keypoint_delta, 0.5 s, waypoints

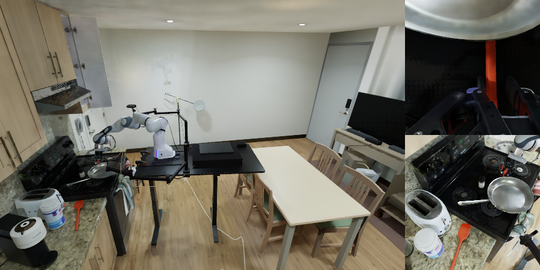R -1137 1138 1786, 6 82 -57, -83 -27 -49, 32. Camera 1212, 0 40 92, 100 0 0

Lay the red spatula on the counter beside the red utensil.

R501502500474491485527508517
